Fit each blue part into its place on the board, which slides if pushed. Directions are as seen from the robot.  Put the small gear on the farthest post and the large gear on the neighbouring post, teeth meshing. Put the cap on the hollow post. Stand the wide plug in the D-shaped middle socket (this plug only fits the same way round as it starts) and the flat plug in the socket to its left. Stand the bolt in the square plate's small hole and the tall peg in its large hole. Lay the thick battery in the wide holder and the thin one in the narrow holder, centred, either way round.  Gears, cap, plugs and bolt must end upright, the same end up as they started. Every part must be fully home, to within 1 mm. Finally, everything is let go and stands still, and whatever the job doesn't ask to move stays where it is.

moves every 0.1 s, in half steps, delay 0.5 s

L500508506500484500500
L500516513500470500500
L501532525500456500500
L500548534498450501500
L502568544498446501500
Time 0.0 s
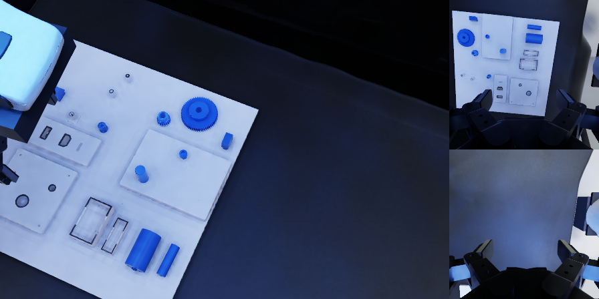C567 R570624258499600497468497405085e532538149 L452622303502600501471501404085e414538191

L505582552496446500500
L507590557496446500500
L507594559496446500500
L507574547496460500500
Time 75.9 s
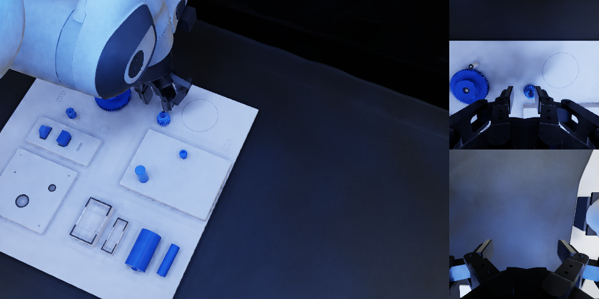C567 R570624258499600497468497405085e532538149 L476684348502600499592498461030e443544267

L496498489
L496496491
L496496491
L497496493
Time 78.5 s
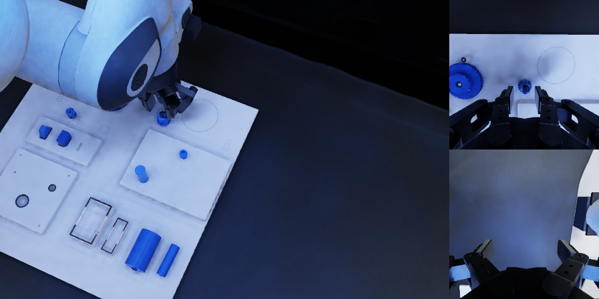C567 R570624258499600497468497405085e532538149 L477684345500600500592500461030e443544266

L505528509
L504522511
L504518511
L504514511
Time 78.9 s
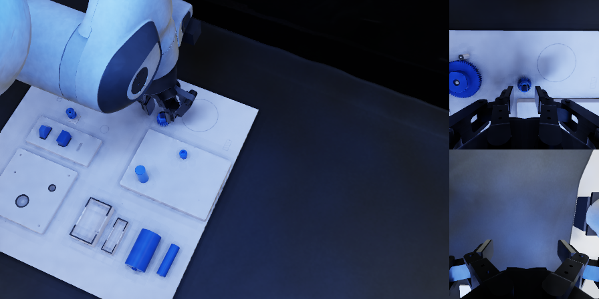C567 R570624258499600497468497405085e532538149 L477686344500600499592500461030e443544266

L506512511
L506512511
L506512511
L504510509
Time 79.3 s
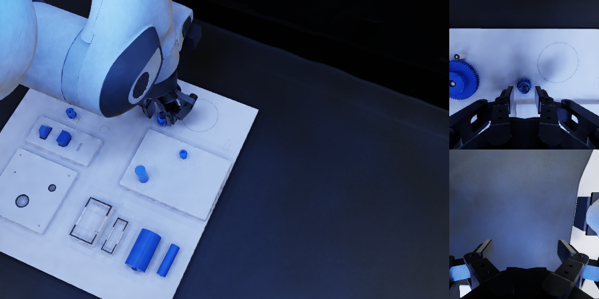C567 R570624258499600497468497405085e532538149 L477687344500600499592500461030e444545267

L503506507
L503502507
L501498504
hold
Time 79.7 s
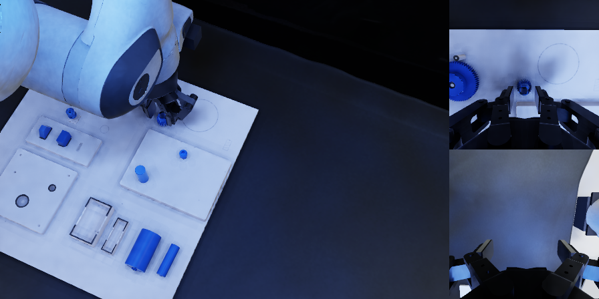C567 R570624258499600497468497405085e532538149 L477688345500600500592500461030e444545268

hold
hold
hold
L499498498500500500470
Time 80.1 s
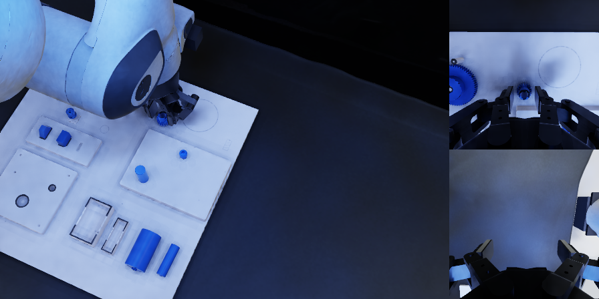C567 R570624258499600497468497405085e532538149 L477689346500600500592500461030e444546269

L499498498500500500470
L499498498500500500473
L499498498500500500483
L499498498500500500485
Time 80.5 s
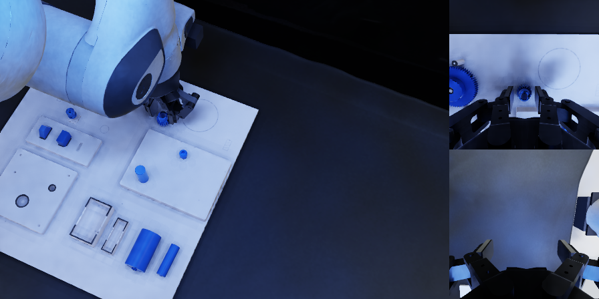C567 R570624258499600497468497405085e532538149 L477689346500600500592500461030e444546269

L499498498500500500485
L499498498500500500485
L499498498
hold
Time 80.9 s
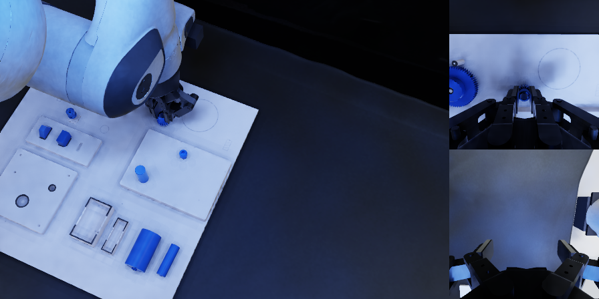C567 R570624258499600497468497405085e532538149 L477689346500600500592500461015e444546269

hold
hold
L499502496
L499504498
L499504498
L499502498
L499502498
L499502498
L499502498
L499502498
L499502498
L499502498
L499502498
L499502498
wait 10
L499490498
L499476498
L497464499
L497450503498498501490
L486440518
L474434533498496501490
L458446554
L450460570497496499490
L458474563
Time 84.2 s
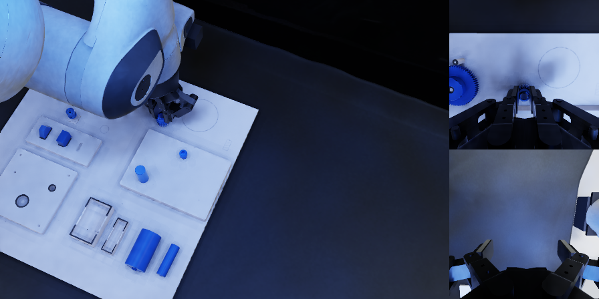C567 R570624258499600497468497405085e532538149 L477687346500600500592500461015e444545267

L459484562
L469492559497498497490
L478498555
L483502551
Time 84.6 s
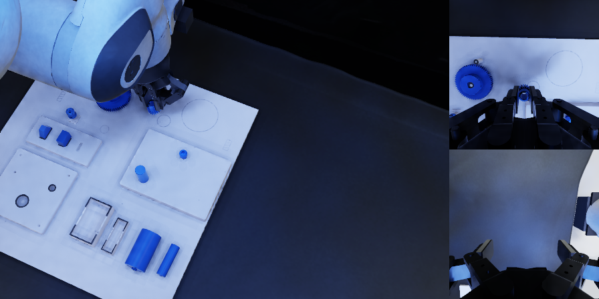C567 R570624258499600497468497405085e532538149 L471681351499600501593501464015e442544266

L488504547497498497490
L490502542496498495490
L494500536496498495490
L496502534496498495490
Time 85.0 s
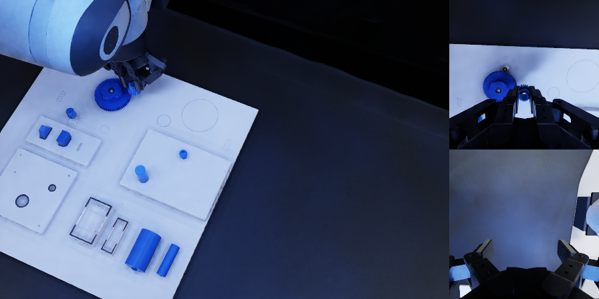C567 R570624258499600497468497405085e532538149 L464680357499600501594502465015e440544268

L497504531496498495490
L497508531494498496490
L500504528495498498490
L503506525
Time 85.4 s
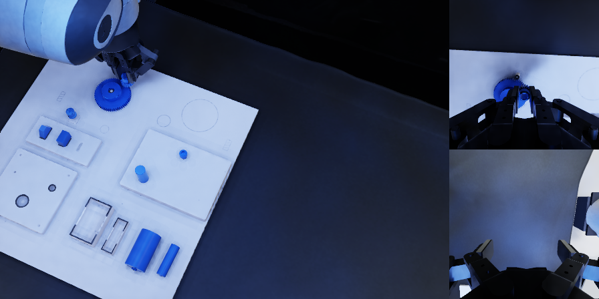C567 R570624258499600497468497405085e532538149 L462681361499600502594502466015e440546270

L504504522
L505502519
L505498519
L505496519
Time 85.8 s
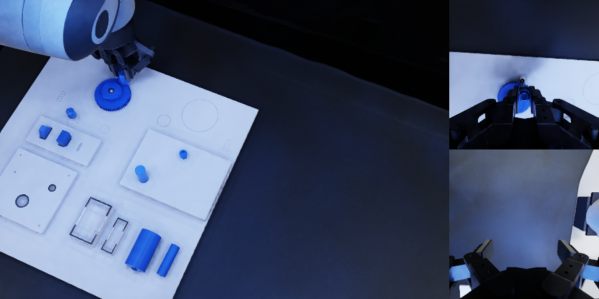C567 R570624258499600497468497405085e532538149 L460682362498600501594502467015e440547272

L505494519
L504496518
L504498511
L502500506
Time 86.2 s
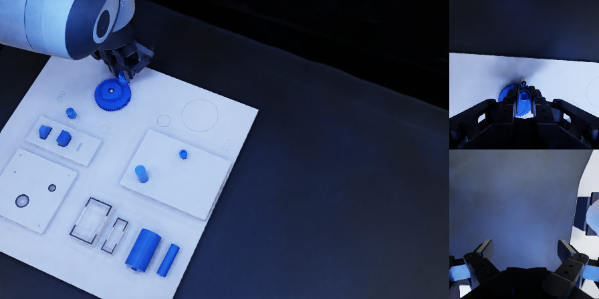C567 R570624258499600497468497405085e532538149 L460684363498600500594502467015e440548273

hold
L504502499
L505500496
L505498496
